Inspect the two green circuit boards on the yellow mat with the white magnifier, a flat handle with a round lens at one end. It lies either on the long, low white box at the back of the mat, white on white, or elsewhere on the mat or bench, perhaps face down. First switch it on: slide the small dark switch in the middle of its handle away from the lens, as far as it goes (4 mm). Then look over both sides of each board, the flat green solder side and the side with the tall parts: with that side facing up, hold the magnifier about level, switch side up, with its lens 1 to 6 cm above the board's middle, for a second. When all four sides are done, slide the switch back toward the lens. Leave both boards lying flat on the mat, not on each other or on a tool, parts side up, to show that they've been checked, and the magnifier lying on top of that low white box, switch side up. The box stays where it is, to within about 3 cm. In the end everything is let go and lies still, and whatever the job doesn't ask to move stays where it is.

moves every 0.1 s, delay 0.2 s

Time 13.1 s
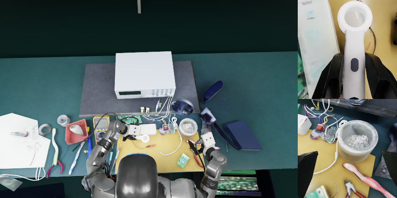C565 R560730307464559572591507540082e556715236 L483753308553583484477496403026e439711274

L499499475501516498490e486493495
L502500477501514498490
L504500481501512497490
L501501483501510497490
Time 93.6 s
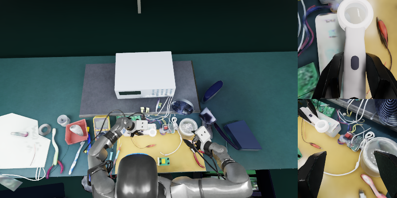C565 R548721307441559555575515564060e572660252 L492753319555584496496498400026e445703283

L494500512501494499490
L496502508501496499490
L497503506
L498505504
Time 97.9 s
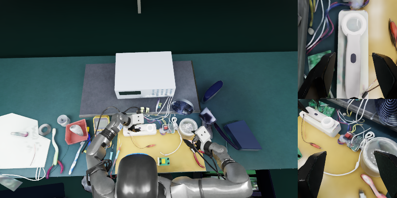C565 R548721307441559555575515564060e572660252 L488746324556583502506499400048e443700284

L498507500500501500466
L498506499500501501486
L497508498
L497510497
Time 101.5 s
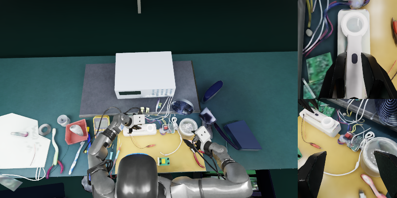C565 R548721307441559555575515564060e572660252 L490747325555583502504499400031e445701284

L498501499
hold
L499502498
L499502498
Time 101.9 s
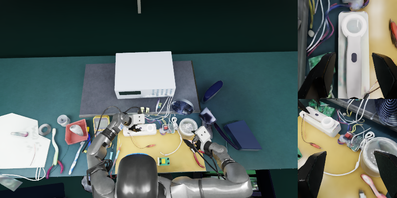C565 R548721307441559555575515564060e572660252 L489747325555583502504500400047e444700284

L500502498
hold
hold
hold
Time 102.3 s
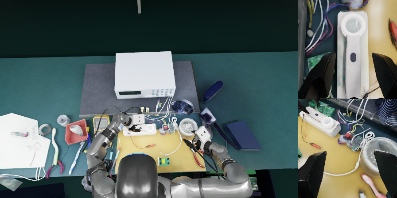C565 R548721307441559555575515564060e572660252 L489747324555583501504499400047e443700284

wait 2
L500497500499500499505
L499493499499499498505
L497489497498496494525
L496487495497493490522
L497487493495491486513
L497486493495489484500
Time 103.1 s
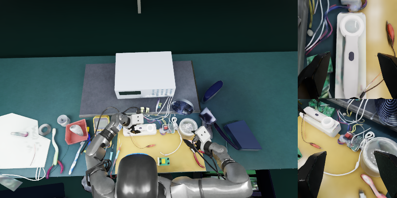C565 R548721307441559555575515564060e572660252 L488745323560580501508496400072e441701282

L497485492495488483500
L497485492495488483500
L497484493495489483500
L496484494496489484500
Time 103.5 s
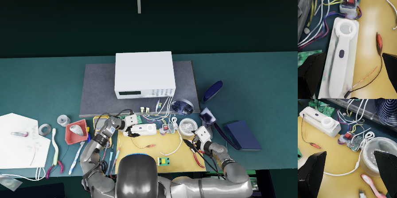C565 R548721307441559555575515564060e572660252 L487741319574568505521485403074e435704276

L497486496497491488500
L499489497498494491500
L500493499499497495500
L499497500
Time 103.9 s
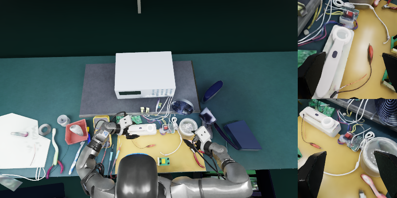C565 R548721307441559555575515564060e572660252 L486737317582556512529477407074e431706271

hold
hold
hold
hold
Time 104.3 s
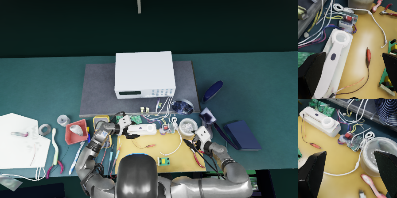C565 R548721307441559555575515564060e572660252 L486737317583554512529476407074e431706271

hold
hold
hold
hold
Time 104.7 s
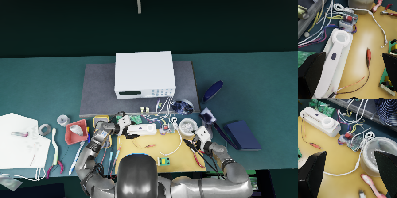C565 R548721307441559555575515564060e572660252 L486737317583554512530476408074e431706271

hold
hold
hold
hold
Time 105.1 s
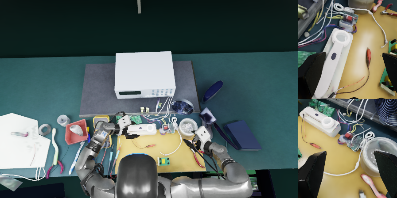C565 R548721307441559555575515564060e572660252 L486737317583554513530476408074e431706271

hold
hold
hold
hold
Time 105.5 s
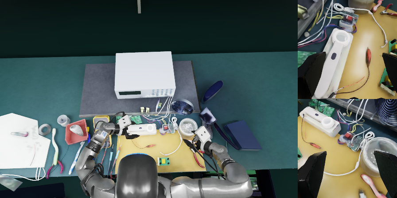C565 R548721307441559555575515564060e572660252 L486737317583554512530476408074e431706271

done
